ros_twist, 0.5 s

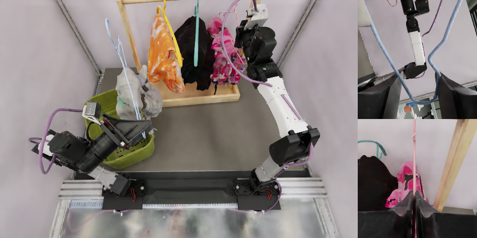R 507 -203 473, 99 12 9, 12 -99 0, 4. L 81 118 499, 69 -71 14, -30 -10 95, 51. Camera -175 11 973, 49 3 -87, 0 -100 -4

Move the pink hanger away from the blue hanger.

right_twist: {linear: {x: -0.001, y: -0.001, z: -0.003}, angular: {x: 0.00, y: 0.00, z: 0.00}}
right_gripper: {position: 0.000}
left_twist: {linear: {x: 0.000, y: 0.000, z: 0.000}, angular: {x: 0.00, y: 0.00, z: 0.00}}
left_gripper: {position: 0.011}
